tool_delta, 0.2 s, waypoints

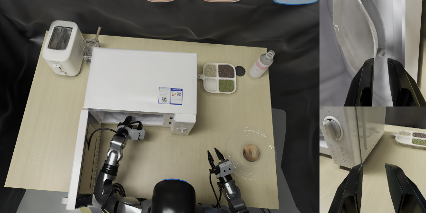R 230 1006 149, -34 14 93, 94 0 35, 26. L -120 1065 303, 19 63 75, -17 78 -61, 15. Camera 1138, 1 95 32, 100 -1 0

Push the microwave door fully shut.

R500500500500500500499 L506496444508503494485
